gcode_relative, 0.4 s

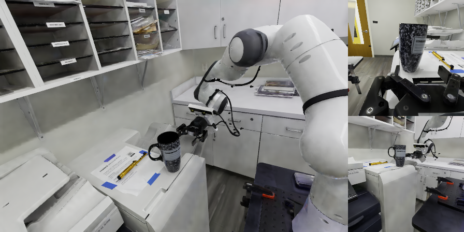R 490 -144 66, 14 99 -10, 99 -14 4, 87. Camera 174 403 518, 48 -75 -45, -87 -48 -12

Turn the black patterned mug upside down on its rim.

G91 G1 X-3.4 Y2.9 Z-1.5 A0.8 B0.0 C0.0 S87.6
